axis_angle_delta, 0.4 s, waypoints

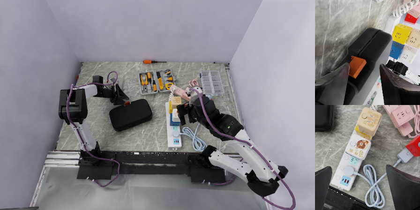R 183 -175 263, 72 37 -59, 46 -89 1, 88. L 361 178 68, 23 -82 -53, 15 -50 85, 49. Camera -192 -40 976, 50 1 -87, 2 -100 0

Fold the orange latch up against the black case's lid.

left position: -0.8 -0.3 0.2; rotation: 0.80 0.52 0.29 1.8; gripper: 5.0
